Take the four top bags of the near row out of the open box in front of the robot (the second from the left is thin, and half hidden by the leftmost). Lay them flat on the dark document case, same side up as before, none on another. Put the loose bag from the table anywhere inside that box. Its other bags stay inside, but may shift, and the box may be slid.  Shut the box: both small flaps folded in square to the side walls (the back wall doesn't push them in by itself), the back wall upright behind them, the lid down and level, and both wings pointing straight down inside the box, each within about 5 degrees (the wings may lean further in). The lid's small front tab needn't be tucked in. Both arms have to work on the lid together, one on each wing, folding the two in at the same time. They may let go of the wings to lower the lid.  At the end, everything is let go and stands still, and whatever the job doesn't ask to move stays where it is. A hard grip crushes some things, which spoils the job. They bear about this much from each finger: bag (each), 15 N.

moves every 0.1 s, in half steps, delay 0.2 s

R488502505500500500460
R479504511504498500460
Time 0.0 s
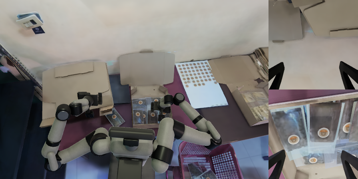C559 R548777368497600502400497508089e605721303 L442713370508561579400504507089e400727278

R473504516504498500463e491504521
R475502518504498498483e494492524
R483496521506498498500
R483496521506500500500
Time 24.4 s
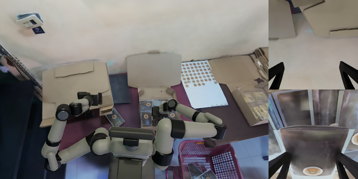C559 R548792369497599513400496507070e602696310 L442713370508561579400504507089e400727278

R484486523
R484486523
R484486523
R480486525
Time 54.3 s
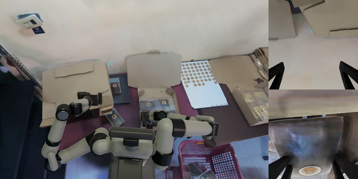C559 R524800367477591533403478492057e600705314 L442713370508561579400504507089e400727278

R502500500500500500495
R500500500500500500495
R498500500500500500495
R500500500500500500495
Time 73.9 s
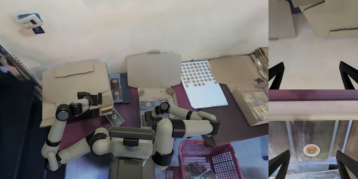C559 R537798361498600506400499497074e599701316 L442713370508561579400504507089e400727278

hold
hold
hold
hold
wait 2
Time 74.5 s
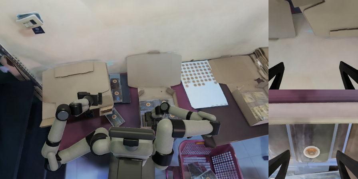C559 R537798360499600506400499498074e600701316 L442713370508561579400504507089e400727278

R502508498502500500500
R504514496
R503516492502500502500
R502512496
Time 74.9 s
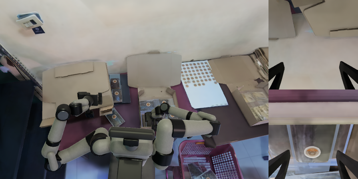C559 R537799360500600507400500497074e600701315 L442713370508561579400504507089e400727278

R502510496502502502500
R502510498
R502510496502500502500
R502510496
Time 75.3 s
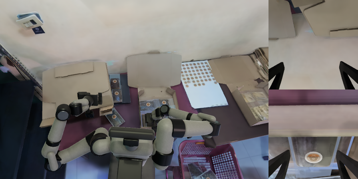C559 R538802359499600509400499498074e600703315 L442713370508561579400504507089e400727278

R502510496502500500500
R500508496
R500506496
R500506498502500502500
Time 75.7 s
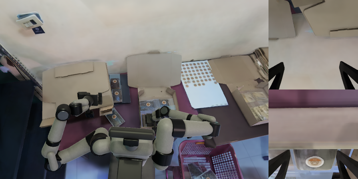C559 R539804359499599510400500498074e600703314 L442713370508561579400504507089e400727278

R500508498
R502510496
R502510496502500502500
R502508498
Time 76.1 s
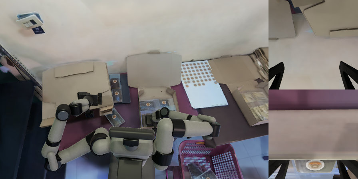C559 R539805358499599511400500497074e600704314 L442713370508561579400504507089e400727278

R504510496
R502506498
R502504500502500500495
R500502500502500500495
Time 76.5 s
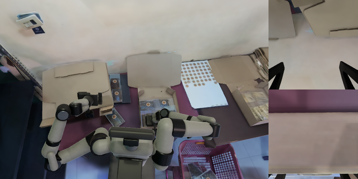C559 R539806357499599513400499497074e600705313 L442713370508561579400504507089e400727278

R502502500500500500495
R500500500500500502495
R502500500500500502495
R502500500500500500495
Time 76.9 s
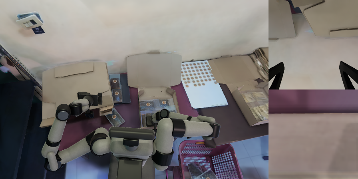C559 R539807357499599513400499497067e600705313 L442713370508561579400504507089e400727278

R500500500500500500495
R500500500500500500495
R500500500500500500495
R500500500500500500495
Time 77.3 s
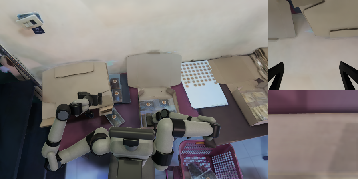C559 R539807357499599513400499497059e600705313 L442713370508561579400504507089e400727278

R498500500500500500495
R500500502500500500495
R500500500500500500495
R500500500500500500495
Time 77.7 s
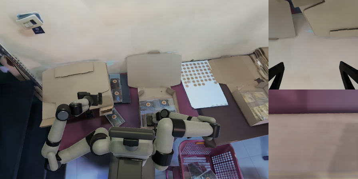C559 R539807357499599513400499497053e600705313 L442713370508561579400504507089e400727278

R500500500500500500495
R500500500500500500495
R500500500500500500495
R500500500500500500508
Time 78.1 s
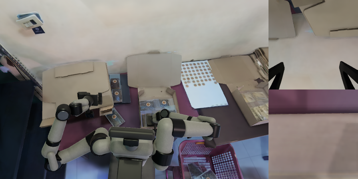C559 R539807357499599513400499497050e600705313 L442713370508561579400504507089e400727278

hold
hold
hold
R500488502
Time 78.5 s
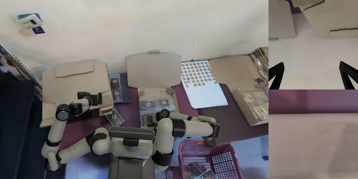C559 R539807357499599513400499497050e600704313 L442713370508561579400504507089e400727278

R500476504
R498468504
R502470506
R497472512
R493474521
R490474527
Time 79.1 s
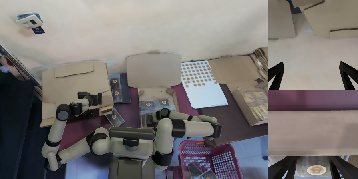C559 R539802357498599513400499497050e601702312 L442713370508561579400504507089e400727278

R488476527
R490478527
R492478527
R494478524
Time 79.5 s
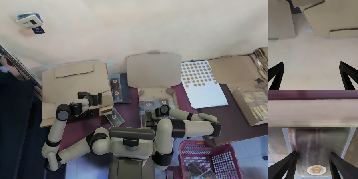C559 R537798361498599513400498497050e600701314 L442713370508561579400504507089e400727278

R492480527
R492484529
R490484531
R488484529
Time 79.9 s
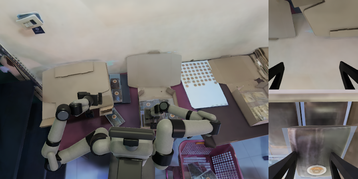C559 R535795365498599513400499497050e599701316 L442713370508561579400504507089e400727278

R488484529
R488484529
R488484529
R488484531
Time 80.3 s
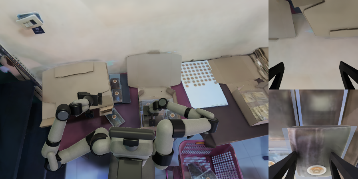C559 R532792370498599513400499497050e598701320 L442713370508561579400504507089e400727278

R493488521
R491490519
R489490521
R484486529
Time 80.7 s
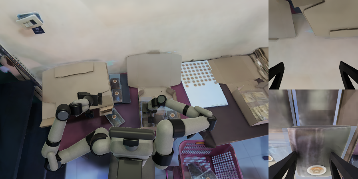C559 R530790374498599513400499497050e596702323 L442713370508561579400504507089e400727278

R482484529504500500500
R482486527
R484488527
R484486531
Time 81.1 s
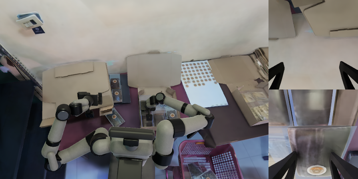C559 R527789378499599514400499497050e594703326 L442713370508561579400504507089e400727278

R484486529
R480488525504498500500
R478490526
R476492524504500502500
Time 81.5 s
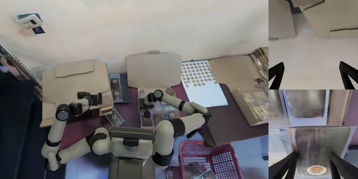C559 R524787383499599514400499497050e592705329 L442713370508561579400504507089e400727278

R478492528506500502500
R480494525
R478494528506500500500
R478492530506500500500
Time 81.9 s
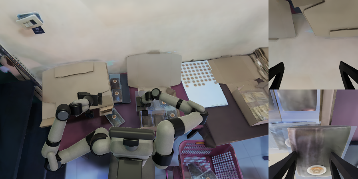C559 R519787387497599516400498496050e589706332 L442713370508561579400504507089e400727278

R478492528
R480494527506502500500
R478496524506500500500e485520513
R476496526506500500500
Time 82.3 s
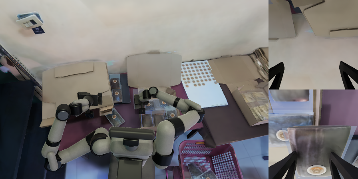C559 R515786391497598519400498495050e586708335 L442713370508561579400504507089e400727278

R478498524504500500500
R477498522504500500500
R476496524506500500500
R476496524506500500500
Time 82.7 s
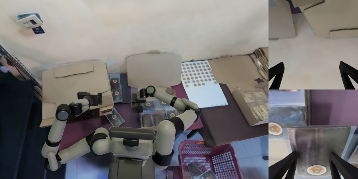C559 R510786395497598522400498495050e583711338 L442713370508561579400504507089e400727278

R476496524506500502500
R478496528506500502500
R478500528
R478500526506500500500
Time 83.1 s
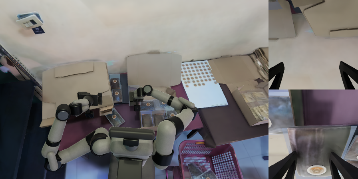C559 R506786399497597525400499494050e579713341 L442713370508561579400504507089e400727278

R476500524506500500500
R475502522506500502500
R478502526
R476500526506500502500
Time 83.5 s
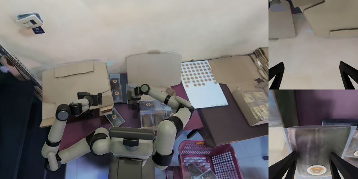C559 R501786403497596528400499493050e575715343 L442713370508561579400504507089e400727278

R474498526506500502500
R473502522504500502500
R478506526506500502500
R480506525506500502500
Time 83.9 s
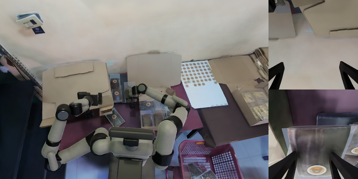C559 R497788407497595531400500493050e571717345 L442713370508561579400504507089e400727278

R478508524504500502500
R478506526506500504500
R478506526506498504500
R480508523
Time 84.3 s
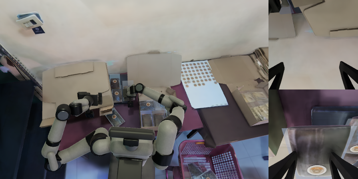C559 R493790411497594534400500493050e567720347 L442713370508561579400504507089e400727278

R480508523504500502500
R475508522506498502500
R477510522506498502500
R480510523
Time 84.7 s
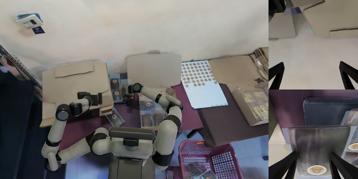C559 R490792415496593537400499492050e562721349 L442713370508561579400504507089e400727278

R480508523504500502500
R478508524506500502500e474516504
R477508522506498502500e474516504
R479512519
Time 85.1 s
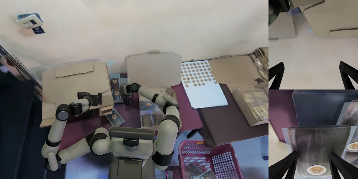C559 R486794420496591541400499491050e557723350 L442713370508561579400504507089e400727278

R481510519504498502500
R484506525
R486506527504500502500
R490506531
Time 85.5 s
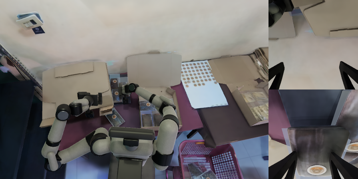C559 R483797424495590544400499490050e552725351 L442713370508561579400504507089e400727278

R488508527504498502500
R488508525
R490506523504500502500
R491502519
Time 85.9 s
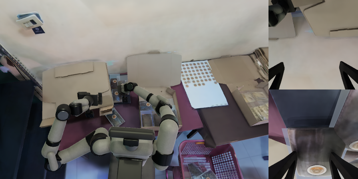C559 R481799429495589546401500490050e547725352 L442713370508561579400504507089e400727278

R493504517
R497504520
R499504518
R499504514502498502500
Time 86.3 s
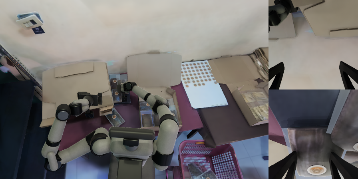C559 R480801433495588547401500490050e542725353 L442713370508561579400504507089e400727278

R497504512
R499504514
R499502514
R499500510
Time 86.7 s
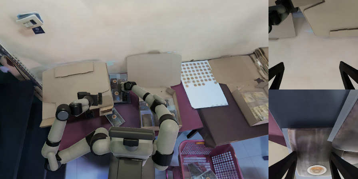C559 R481803436494587548401499489050e539724353 L442713370508561579400504507089e400727278

R501502508
R503502510502500500500
R502504506
R502506506
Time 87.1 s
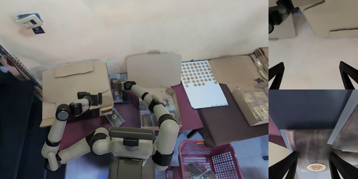C559 R480803437494587549401499489049e536724354 L442713370508561579400504507089e400727278

R502508506
R502508504
R502508504
R504510504
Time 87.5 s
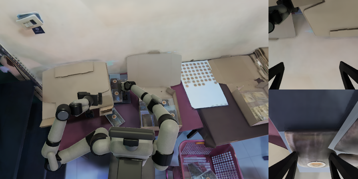C559 R481805438494587549401499489049e534723354 L442713370508561579400504507089e400727278

R504510504
R504508502
R502504502500502500522
R502504500500502500522
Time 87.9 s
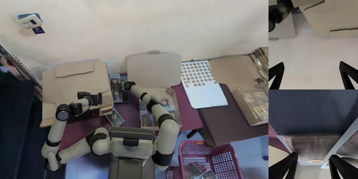C559 R481806438494587549401499488049e533724354 L442713370508561579400504507089e400727278

R504504500500502500514
R504502502
hold
hold
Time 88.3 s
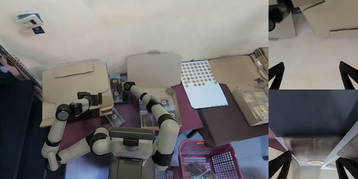C559 R480806438494587549401499489069e533724353 L442713370508561579400504507089e400727278

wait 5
R504492494
R509484485
R513480481
R517480487
R515482485496498500500
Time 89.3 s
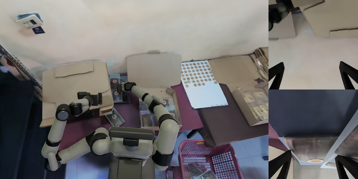C559 R481805436493587549401498489069e538725353 L442713370508561579400504507089e400727278

R509484479492496503500
R508486475492496503500
R508486473492496503500
R510486471490496503500
